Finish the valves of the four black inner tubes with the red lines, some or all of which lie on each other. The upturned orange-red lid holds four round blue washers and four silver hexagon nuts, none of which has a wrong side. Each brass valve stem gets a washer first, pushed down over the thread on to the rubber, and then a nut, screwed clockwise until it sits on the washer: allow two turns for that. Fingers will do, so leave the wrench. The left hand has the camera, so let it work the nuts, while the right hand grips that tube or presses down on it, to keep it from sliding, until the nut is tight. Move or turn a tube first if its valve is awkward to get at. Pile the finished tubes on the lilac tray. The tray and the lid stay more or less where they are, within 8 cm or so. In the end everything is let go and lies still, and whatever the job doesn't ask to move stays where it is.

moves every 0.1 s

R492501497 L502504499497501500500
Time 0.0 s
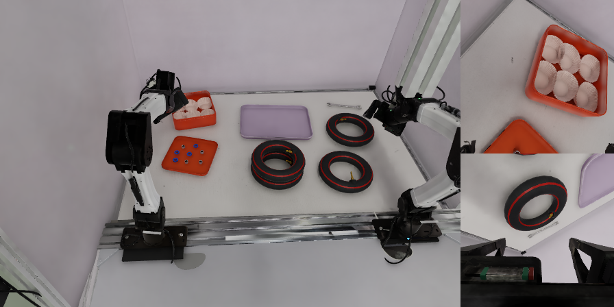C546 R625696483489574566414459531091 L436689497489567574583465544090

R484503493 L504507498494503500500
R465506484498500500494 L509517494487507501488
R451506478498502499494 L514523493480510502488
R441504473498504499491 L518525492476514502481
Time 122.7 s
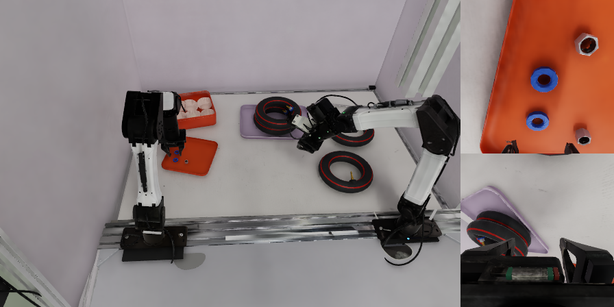C546 R561710473472578556444534424064 L441729473501600499600500509032

R548486458507549502500
R550495457506549501500
R548510463505548500500
R547520469505546499500
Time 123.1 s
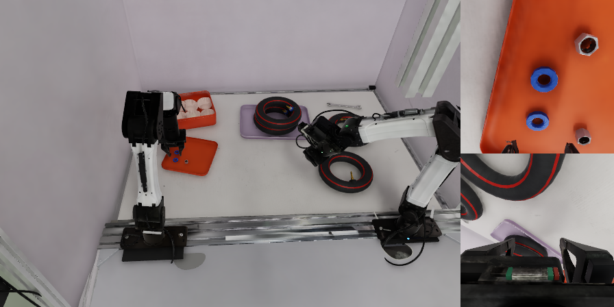C546 R570712458494578562420534450064 L441729473501600499600500509032

R541522479506541499500
R535524485507535498500
R528518491507527497500
R523509495507520498500
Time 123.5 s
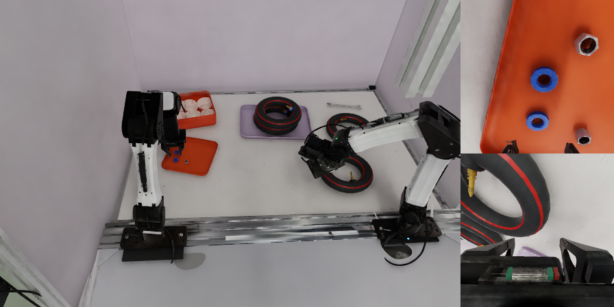C546 R576721452513579560410534475064 L441729473501600499600500509032

R517499500508513498500
R513494502508509498500
R512493502507505496500
R511493502506504495500
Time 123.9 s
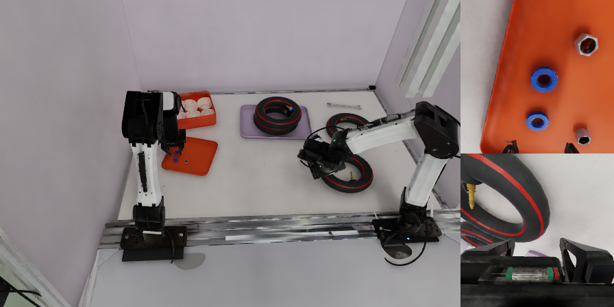C546 R577722452515578560407532482064 L441729473501600499600500509032

R511492502506503495500
R510492502506502494500
R509493503506502495500
R507494503505501496500
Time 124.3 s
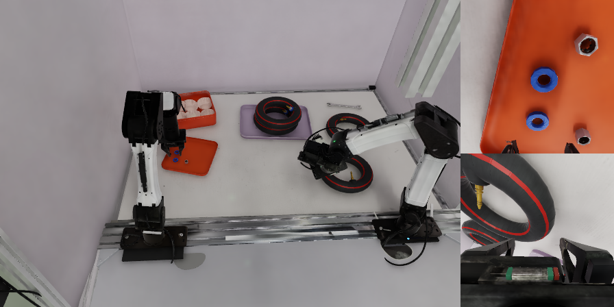C546 R579721452519576563408536485064 L441729473501600499600500509032

R504495503503501498500
R502497502
hold
hold
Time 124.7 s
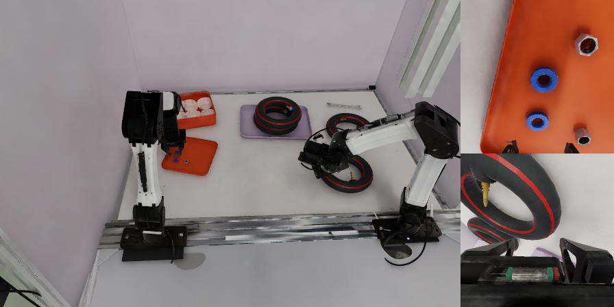C546 R580720452521574564409538486064 L441729473501600499600500509032

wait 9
R498500500
R498500500
hold
hold
R499509500
R501516500
R502519500
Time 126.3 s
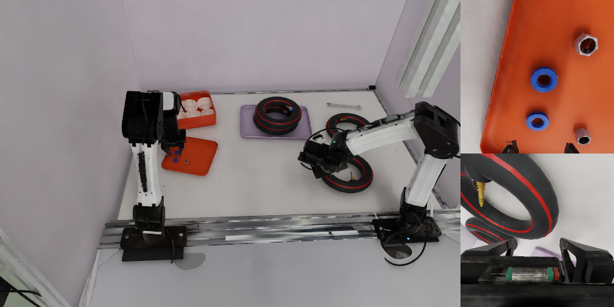C546 R580721453520574565408537487064 L441729473501600499600500509032

R505522499
R504522499
R504521499
R504517499
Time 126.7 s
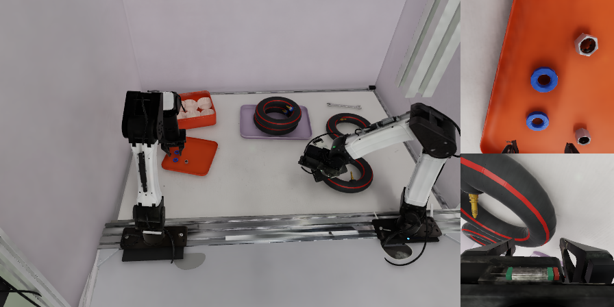C546 R580725452519574565408536486064 L441729473501600499600500509032

R504516500
R505516500
R506518499
R508519499498500497500
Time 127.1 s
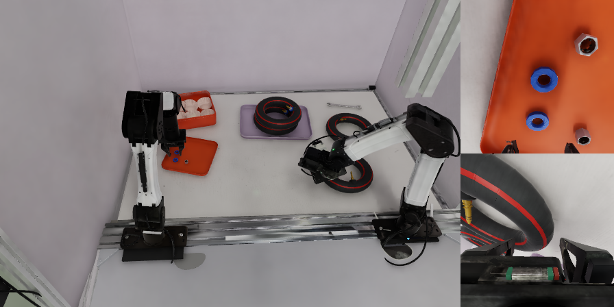C546 R580727452518574565408536486064 L441729473501600499600500509032

R507516499499500497500
R506513499
R505510499
R505509499
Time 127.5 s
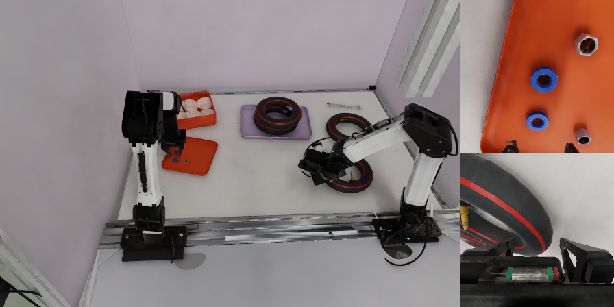C546 R580729452518574565408536486064 L441729473501600499600500509032

R506508499499500497500
R506508499498500497500
R506507499498500497500
R505505500
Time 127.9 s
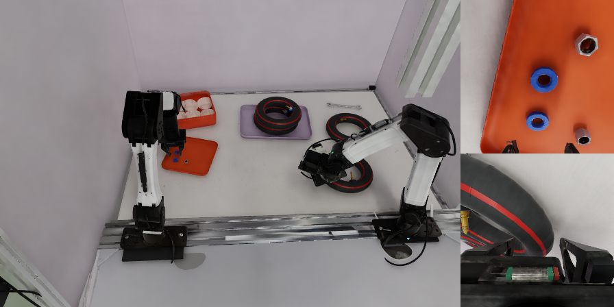C546 R581731452520574565408537486064 L441728473501600499600500509032

R503502500
hold
hold
hold
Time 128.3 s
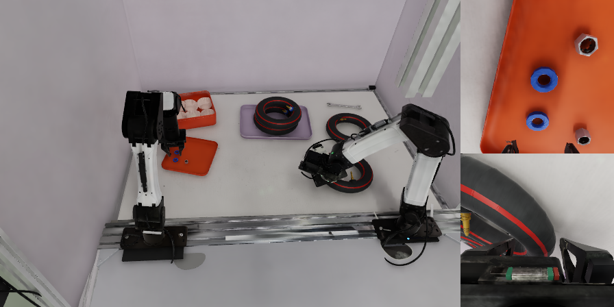C546 R582731452520574564409538485064 L441728473501600499600500509032

R499500500500500501470 L499505499
R499500500500500501470 L498511499500501500500
R500500500500500500480 L498515499
R500499500501501501491 L498519498
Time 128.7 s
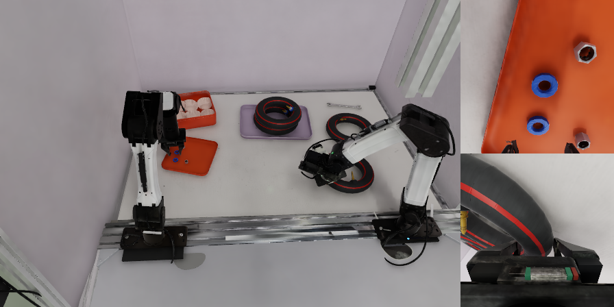C546 R582731452520574564409538484044 L441729475501600501600499510032

R500494500501501501491 L498521495
R500488500501501501491 L499522492497502501500
R500475500 L499521491496502501500
R500462500 L499521490496502500500
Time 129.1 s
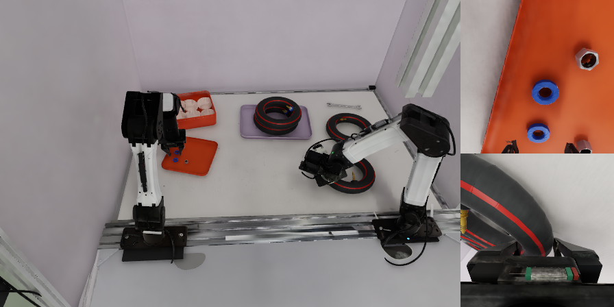C546 R583731452521575563410539484044 L441730475501600503600499510032

R498454501 L499521490495502500500
R496452503502501502490 L499521489495502500500
R499462501 L499520489495502501500
R502473500 L499520489494502501500
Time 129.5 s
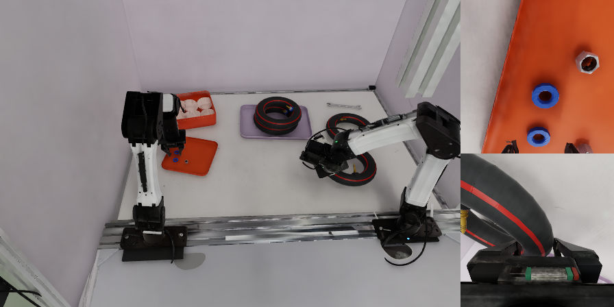C546 R581721452520575564409538484044 L440730476501600503600499509032

R503481499 L499520488494502501500
R502483500 L499519489494502500500
R499483501502500502490 L500519489494501500500
R497483502503500503490 L500517489494501500500
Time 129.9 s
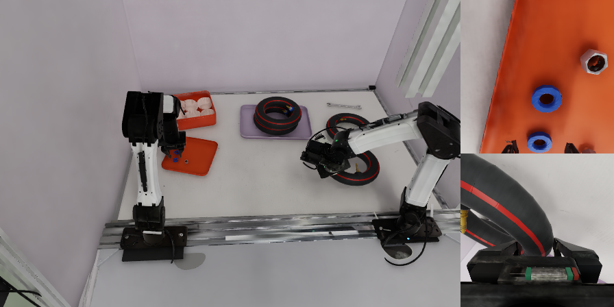C546 R583721452522575562410540484044 L440732475501600502600499508032

R496484503503500504490 L500511492496501500500
R496484503503500503490 L500504497
R497486503503500503490
R498490502
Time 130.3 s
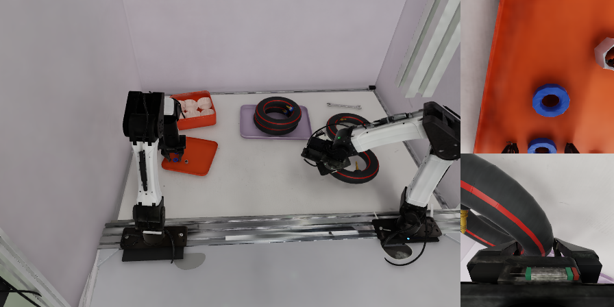C546 R582718452520575563409538484044 L440736473501600498600500508032

R500496501
hold
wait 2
R496500501501497499490
R492500501501494499490
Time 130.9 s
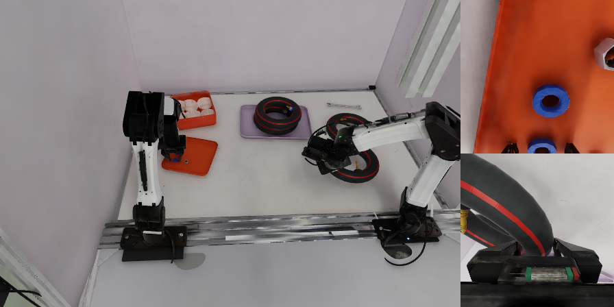C546 R582716452519575564408537484044 L440736473501600498600500507032

R481500501501484499490
R470500502501476499490
R460500501501468500490
R455502499500463500490
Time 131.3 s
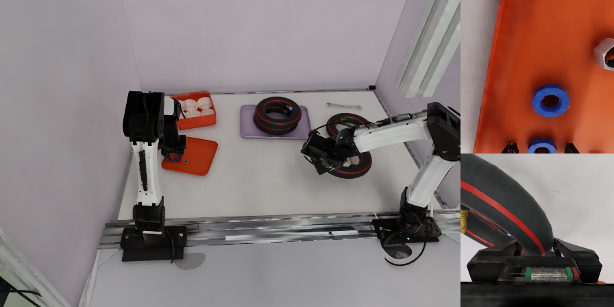C546 R575715453509573568413539469044 L440736473501600498600500507032

R452504497499460500490 L500499500500499500483
R449504496498459501490 L500499500501500500483
R446503495498458502490 L500499500501500500488
R445502495499457503490
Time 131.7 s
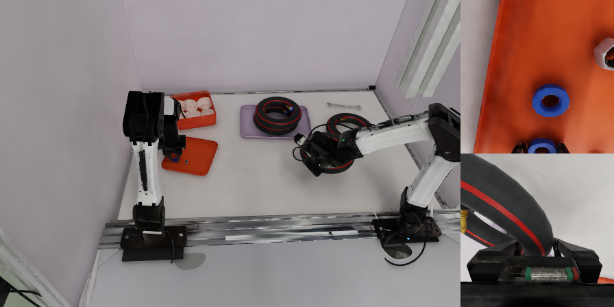C546 R564716453487575565430539441044 L440736473501600498600500507020

R445502495499456503490 L500494500
R445503495499456503490 L500488500
R446504496499457503490 L513474500502501496506
R444505495499456503490 L525460499503502492500
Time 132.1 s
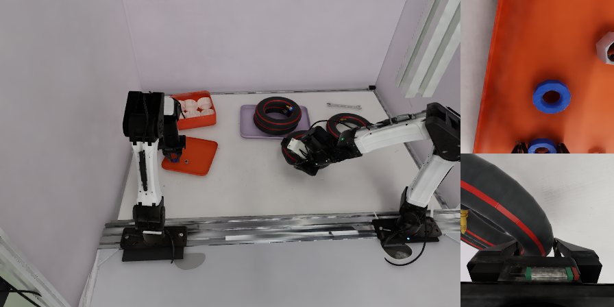C546 R553717452466577555455538419044 L440735472501600497600499507020

R440501495499455504490 L547448501506503484500
R437494495500455506490 L565441503509504477500
R436492495500455508490 L581447501509505472500
R438494493500455508490 L588455498507506469500
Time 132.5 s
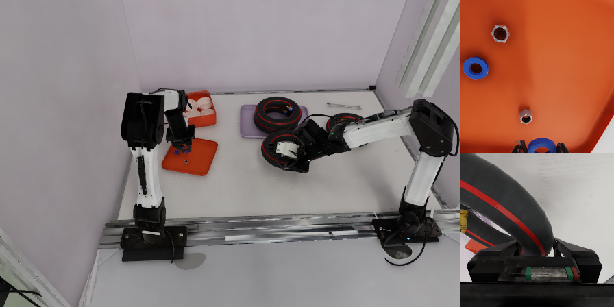C546 R541718453453579540483536408044 L453723473515599504599485502020

R448507493500461507490 L591467498507505468500
R458518492500467507490 L594474501508505467500
R471523491500477507490 L595479503509504467500
R478522493500484508490 L596484501509505466500
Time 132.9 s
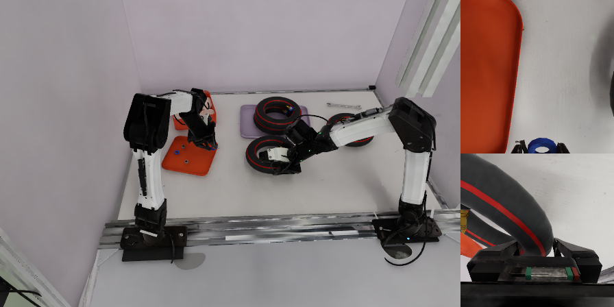C546 R532725452445580523510534406044 L481717470543590507590458494020

R481514496501489509490 L596486501509505466500
R485513497501491509490 L596485503509505465500
R488515496500493508490 L595485505509505466500
R490517496499493507490 L594487506509505466500
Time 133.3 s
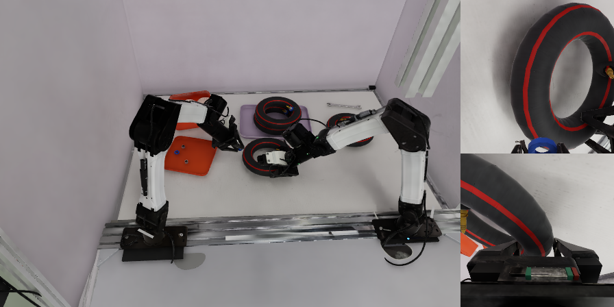C546 R530728452442578522512536407044 L507716469565575510576436485019

R491515496499494506490 L580495506506504473500
R490513496499494506490 L567499506505503478500
R491510496499494506490 L549499508504501485500
R492509495499494506490 L538498508503501489500
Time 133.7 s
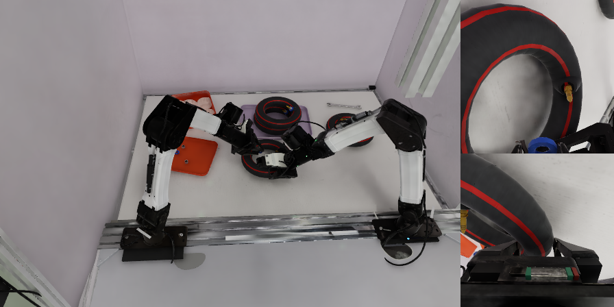C546 R529730452441578523512536408044 L523720470576564511565426482019

R493509494499494506490 L528495506503501491500
R494508494498494505490 L523493506503501493500
R494508494498494505490 L520488506504501493500
R494508494498494504490 L517487506504502494500
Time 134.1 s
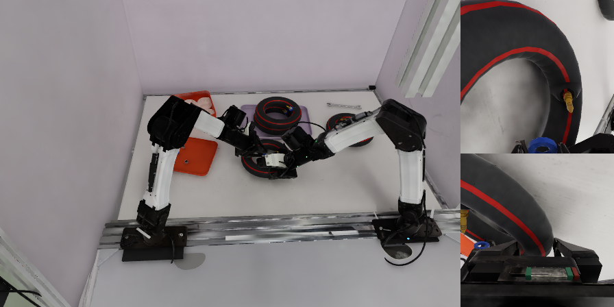C546 R529730452440577523512537408044 L526722470577563511564425483019

R494507494498495505490 L516487506504502494500
R495507493498495504490 L515488505504502495500
R497506493497496503490 L514488505503502495500
R498504493497497501490 L514487504503502495500
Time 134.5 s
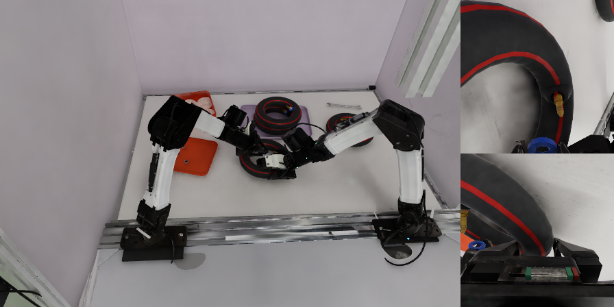C546 R527731453437574522513539409044 L527721471578562511563424482019

R499504493496498500490 L513488504503502495500
R500504493496498500490 L509492501502502496500
R500504494497499500490 L505496499
R501504494497499499490
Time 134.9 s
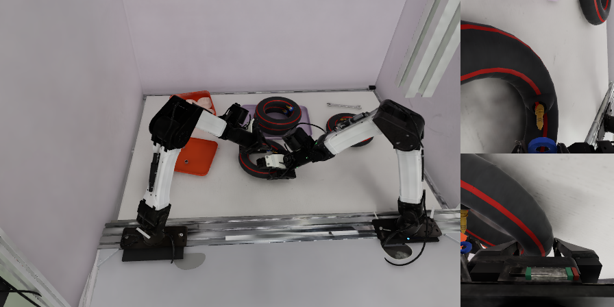C546 R527731452436574521514538409044 L530719472580559512560422479019

R501505495497499499490
R502505495497500499490
R502505496497500499490
R502505495
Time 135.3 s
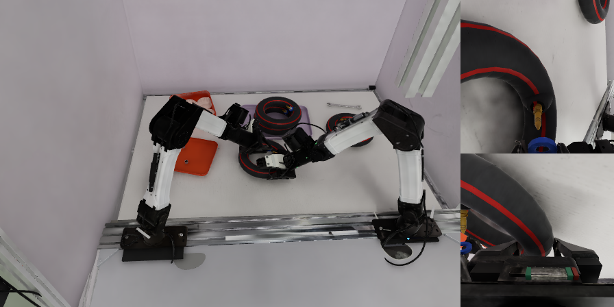C546 R527731452436574521514538409044 L530719471581558511559422479019

R502505496 L502503500500501501500
R502505496 L504506500500502501500
R502505496 L505507500500503501500
R502505495 L506509499500505501500
R502504495 L504507498500504501500
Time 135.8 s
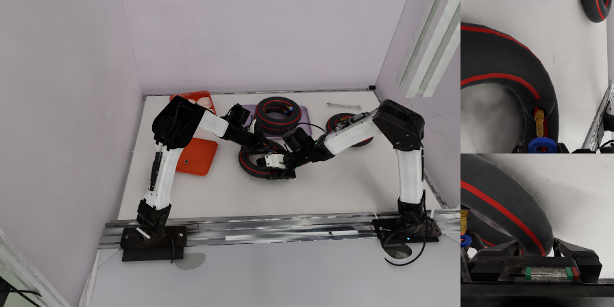C546 R527731452436574521514538409043 L532721472581558509559422479019

R502505496 L504505498501504501500
R502505496 L503505497500503501500
R502505496 L502504497
R502505496 L501504498
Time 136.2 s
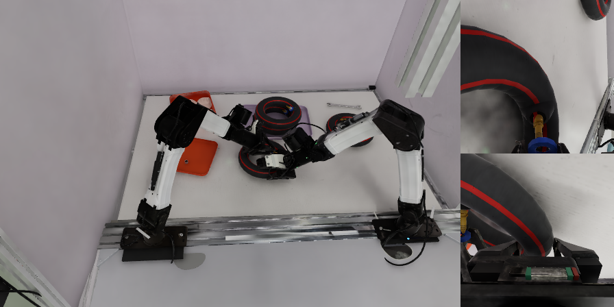C546 R527731452436574521514538409043 L533721472581558508558422478019

R502505496 L499503498
R502505496 L499502498
R502505496 L499502498
R502505496 L499502498
R502505495 L499502498
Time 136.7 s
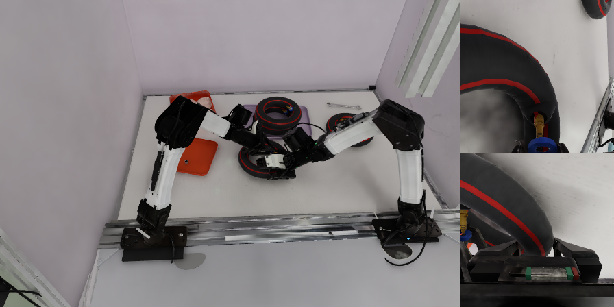C546 R527731452436574521514538409043 L533722472581558508558422478019

R502505495 L499502498
R502505496 L499501499
R502505496
R502505496
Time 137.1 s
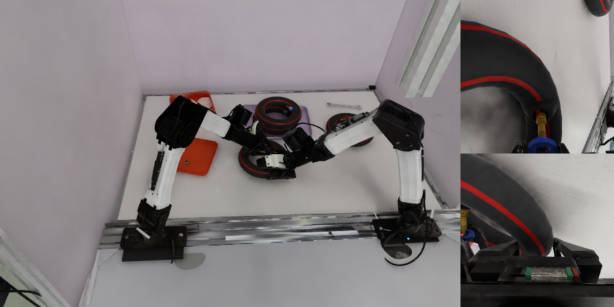C546 R527731452436574521514538409043 L533722471581559507559422477019

R502505496
R502505496
R502505496 L501501500
R502505496 L502501500
R502505496 L504503500
R502505495 L505503501
R502505495 L506505502
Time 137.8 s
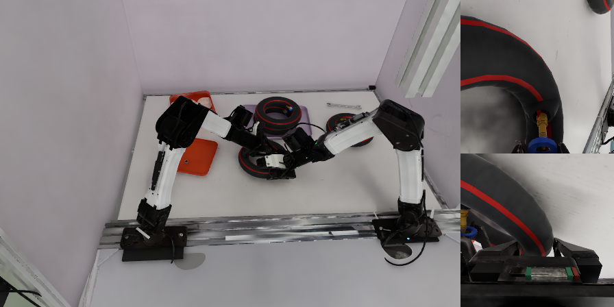C546 R527731452436574521514538409043 L534723471580559506559422477019

R502505496 L506505503
R502505496 L506506502
R502504496 L507506502506502501500
R502505496 L507507502510505502500
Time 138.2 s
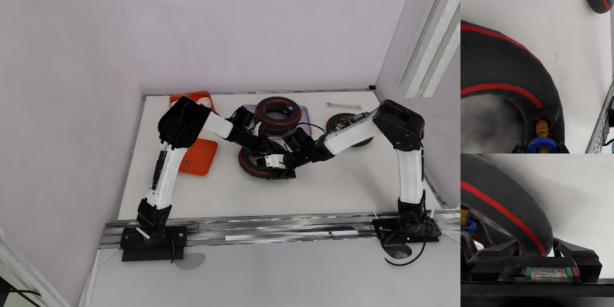C546 R527731452436574521514538409043 L536724471581559506558423475019

R502505496 L506506502511506502500
R502505496 L507507502515508502500
R502505496 L507507502517510502500
R502504496 L506506502515508502500
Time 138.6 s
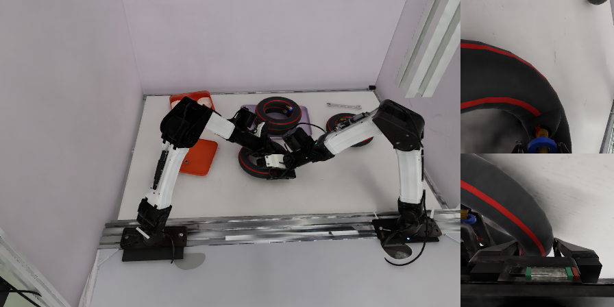C546 R527731452436574521514538409043 L537725472581559506556427461019

R502505496 L507506502516509502500
R502505496 L508506501517510502500
R502504496 L507505501514508502500
R502505496 L505504501510505502500
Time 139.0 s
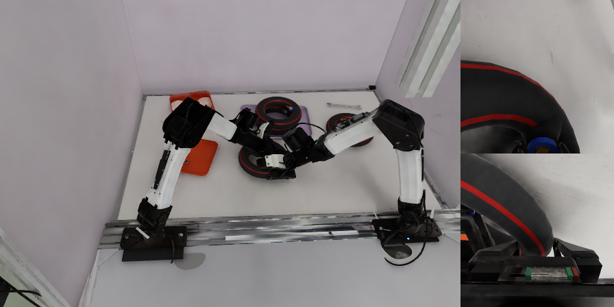C546 R527731452436574521514538409043 L539726472581559506553433447019

R502505496 L503503501506502501500
R502505496 L502502500504501501500
R502505496 L502502500
R502505496 L502502500
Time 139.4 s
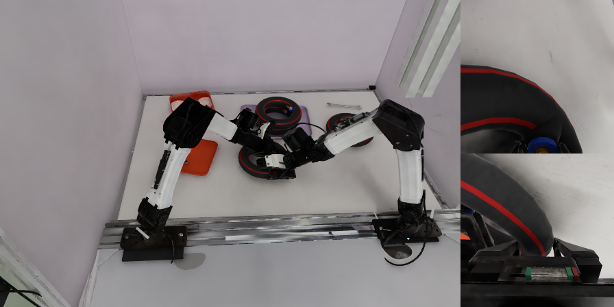C546 R527731452436574521514538409043 L539727472580559506552435444019

R503505497 L502502500
R503504497 L502502500
R502504496 L501502501
R502505495 L502502500
R502505496 L502502500501499500514
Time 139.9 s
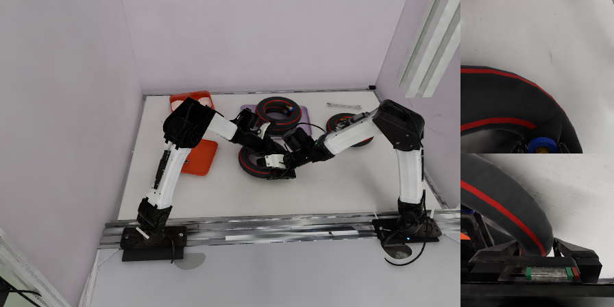C546 R527731452436574521514538409043 L539727472580559506552435444021

R502505496 L502502501501499500509
R502505496 L501502501501499500506
R502505496 L498501503
R502504496 L498499502
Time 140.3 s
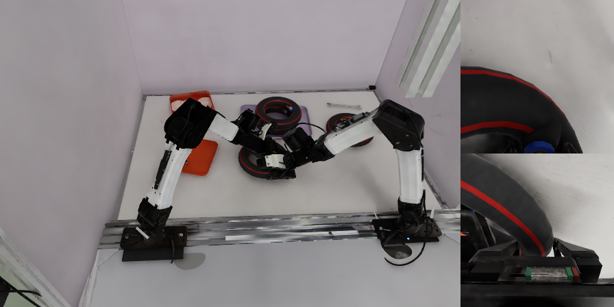C546 R527731452436574521514538409043 L540727472580559507552436443029

R502504496 L498499502
R502505496 L498499502
R503505497 L493496501499499501500
R503504497 L489492500499499503500
R502505496 L476481498498499508500
R502505496 L464470495497499512500
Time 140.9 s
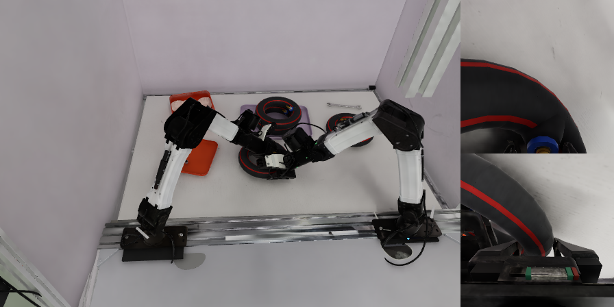C546 R527731452436574521514538409043 L538728471578562506554437444029

R502504496 L444457497496495517500
R502504496 L430448500495490519500
R502505496 L418451500493486522500
R502505496 L410461496489483525500
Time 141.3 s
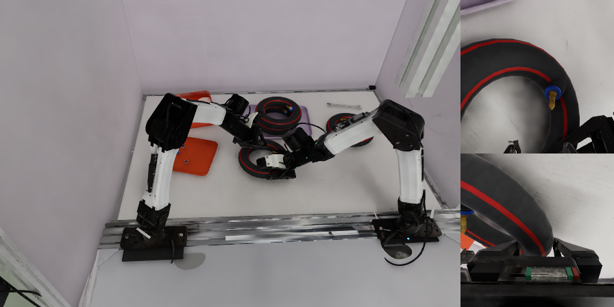C546 R527731452436574521514538409043 L521714473567573511568445452029

R502505496 L404477491486481527500
R502505496 L400488487484480528500
R503504497 L398497485483479529500
R503504497 L398500484483480528500
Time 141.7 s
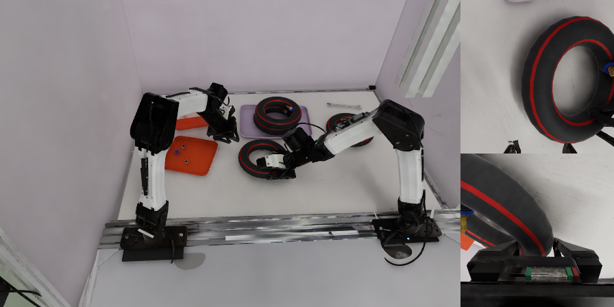C546 R527731452436574521514538409043 L494711474545588513588459475029

R503504496 L402510484484480528500
R502504496 L406519484484480528500
R502504496 L416529483485481527500
R503505496 L424538481485482525500
